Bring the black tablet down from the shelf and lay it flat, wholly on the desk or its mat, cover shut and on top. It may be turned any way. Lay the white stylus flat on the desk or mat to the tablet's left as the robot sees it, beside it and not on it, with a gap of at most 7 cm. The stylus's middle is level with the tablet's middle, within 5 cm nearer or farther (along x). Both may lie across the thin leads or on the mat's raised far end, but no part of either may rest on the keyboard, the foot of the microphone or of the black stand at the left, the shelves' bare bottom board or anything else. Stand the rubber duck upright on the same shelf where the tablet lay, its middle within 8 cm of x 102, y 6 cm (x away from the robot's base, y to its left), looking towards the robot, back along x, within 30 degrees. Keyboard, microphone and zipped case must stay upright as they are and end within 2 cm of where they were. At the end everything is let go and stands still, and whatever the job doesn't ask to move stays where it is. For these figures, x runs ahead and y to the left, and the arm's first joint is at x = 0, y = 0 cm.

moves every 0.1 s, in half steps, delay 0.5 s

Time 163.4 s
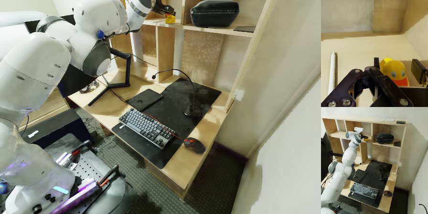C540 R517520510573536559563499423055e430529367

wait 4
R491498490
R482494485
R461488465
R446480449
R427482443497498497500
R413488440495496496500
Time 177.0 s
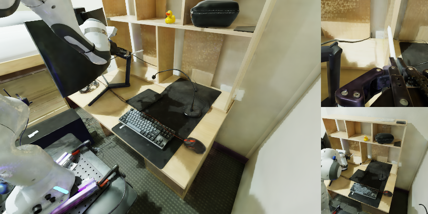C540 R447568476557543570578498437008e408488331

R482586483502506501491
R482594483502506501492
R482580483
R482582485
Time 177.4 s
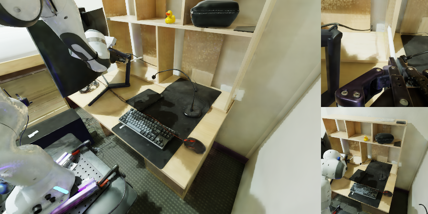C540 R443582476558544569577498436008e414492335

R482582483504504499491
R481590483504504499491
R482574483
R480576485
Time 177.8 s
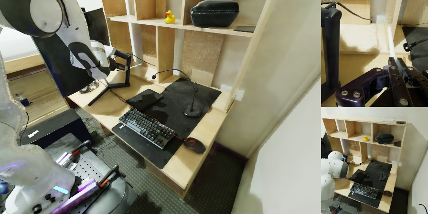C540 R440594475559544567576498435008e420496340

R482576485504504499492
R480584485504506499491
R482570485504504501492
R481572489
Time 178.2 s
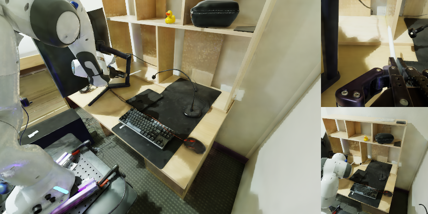C540 R438607474560544566575498434008e424502345

R484572490506504500492
R486580493506504500491
R489558496506504500492
R491562501506502502491
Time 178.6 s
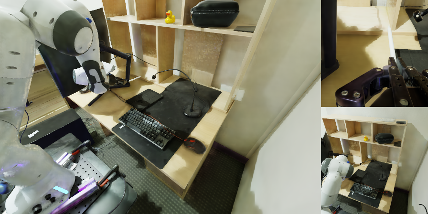C540 R434619473561544565574497432008e427508351

R498558506506502502492
R502544505506502500492
R506544508506502500491
R506538508508502501492
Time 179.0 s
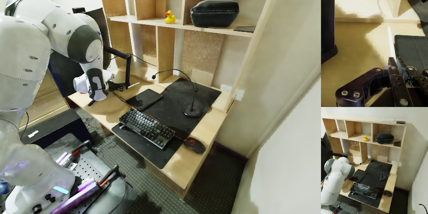C540 R431631471562545564573497432008e429515357

R505530510508502503492
R507526509508502503492
R507520509508502503492
R506514506508500501492
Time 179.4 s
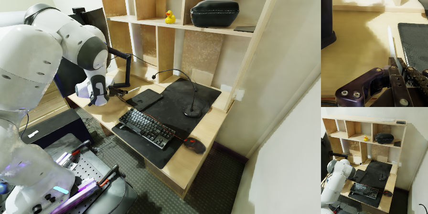C540 R430641471563545564573496431008e431522362

R506510506506500500492
R504508506506500500492
R504508506506502502492
R503512503506502502492e490506511
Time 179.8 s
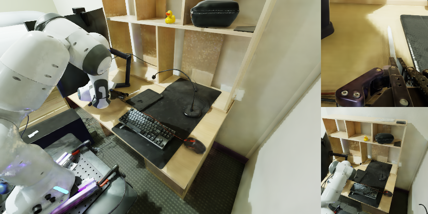C540 R431648472563545563572496431008e432527365

R504512501506502502492e490504509
R502510501506500502491
R501508498505500504491
R499508496505500504492
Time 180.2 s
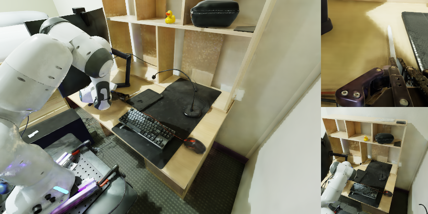C540 R431650472563544564572496431008e432530366

R500508494504500506492
R500508494504500506491
R500508494504500506492
R498508493
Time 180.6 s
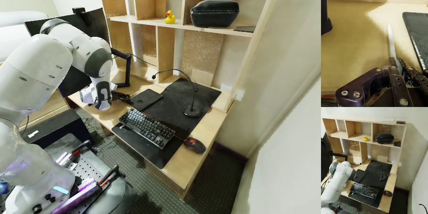C540 R432651474564543564572496431008e431531367

R498506493
R499506491
R499506491499500502514
R498506493499500502513
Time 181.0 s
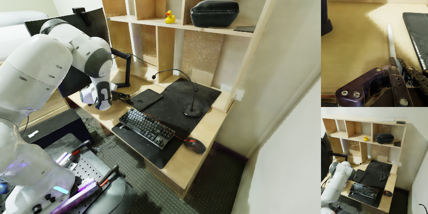C540 R432651474563543564572497431008e431531367

R498506493499500502512
R496508492
R494506492
R494506492
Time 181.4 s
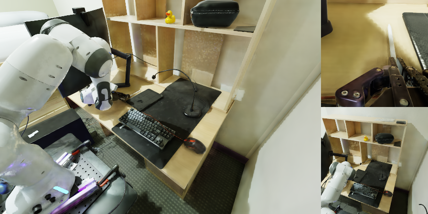C540 R432651474563542565572498431008e431531367

R494506492
R494506492
R494506492
R494506492
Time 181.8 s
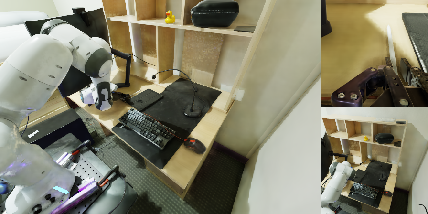C540 R432651474564542565572498430021e431531367

R494506492
R493496491
R491484489
R487458483499500502521
R483430477499500502521
R474394466499500502540
R472362459498500499534
R471342450499498497540
R472334441498498495537
R478356442496498492528
R486380444494498492519e435384425
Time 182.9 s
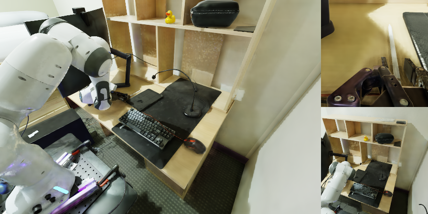C540 R430650473563543565572500430037e430529366

R495418454494498492510e448416444
R504446463494498492500
R508466471496500492500
R508476477496500494500
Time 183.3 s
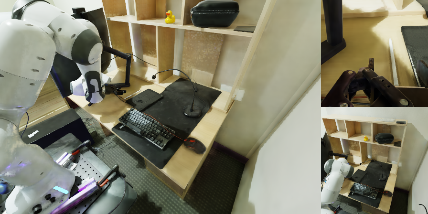C540 R424632470562544565571503430074e427516360

R507480479
R508480482
R507478486
R503482491
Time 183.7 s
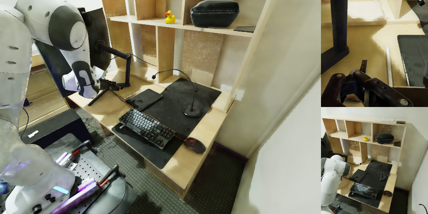C540 R422622467562544565572502431088e421506354

R499488496
R498496499
hold
R499504502
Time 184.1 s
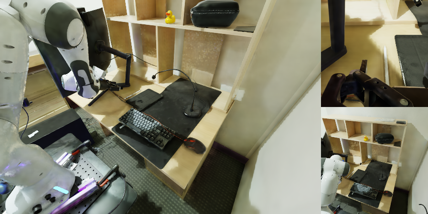C540 R423621465562544565572501430088e420505353

R501504503
R501504503
R501504503
R499504502
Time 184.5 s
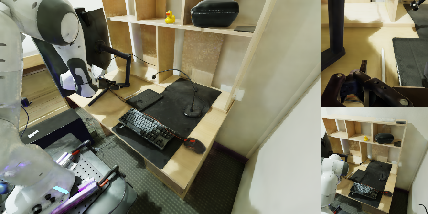C540 R423619464563543565572499431088e419502351

R499504504
R499504504
R499504504
R499504504
R499504504
R499504504
R501502504
R501500504
R501500504
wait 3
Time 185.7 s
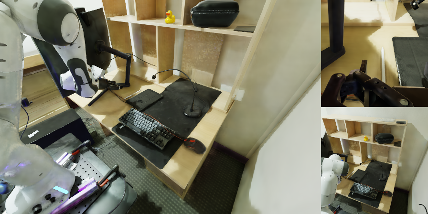C540 R423620463563544564572499431088e419503351

hold
hold
hold
hold
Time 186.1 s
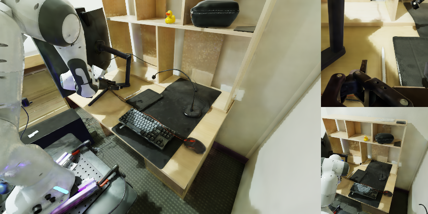C540 R423620464563544564572499431088e419503351

hold
hold
hold
hold
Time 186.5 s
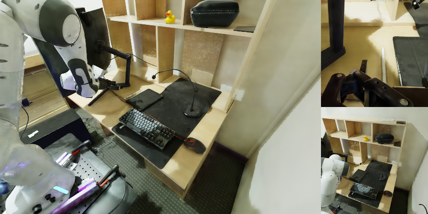C540 R423620464563544564572499431088e419503351

hold
hold
hold
hold
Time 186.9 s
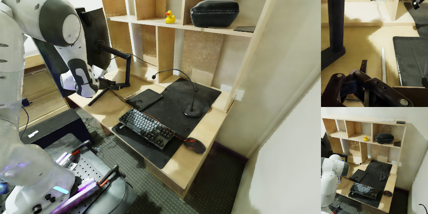C540 R423620464563544564572499431088e419503351

done
